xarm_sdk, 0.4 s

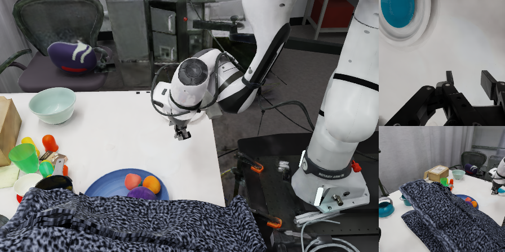R 423 -173 97, 14 -42 -90, -37 82 -44, 42. Camera 402 586 779, -2 -75 -66, -100 3 0
arm.set_servo_cartesian([423.2, -172.7, 96.9, -153.6, -2.2, -157.0])
arm.set_gripper_position(409)

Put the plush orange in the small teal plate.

arm.set_servo_cartesian([443.0, -114.0, 103.2, -158.3, -1.3, -152.1])
arm.set_gripper_position(577)
